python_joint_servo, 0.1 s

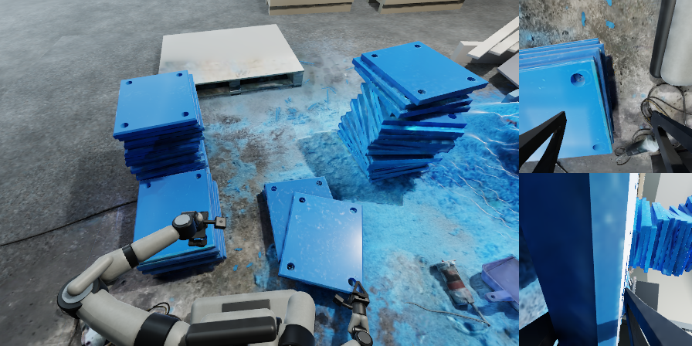R joints 42 8 62 -94 -74 -48 13, 185 -519 106, 92 -32 -25, 23 -9 97, 42. L joints -81 62 -72 -127 10 54 -72, 374 146 406, 0 -1 -100, -100 2 0, 89. Camera -53 -66 1318, 62 -4 -78, -9 -100 -2
right.servo_j([0.725, 0.145, 1.079, -1.636, -1.300, -0.835, 0.229])
right.gripper.move(0.042)
left.servo_j([-1.422, 1.082, -1.263, -2.211, 0.167, 0.938, -1.258])
left.gripper.move(0.089)

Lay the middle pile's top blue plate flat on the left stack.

right.servo_j([0.711, 0.136, 1.115, -1.691, -1.261, -0.855, 0.221])
right.gripper.move(0.000)
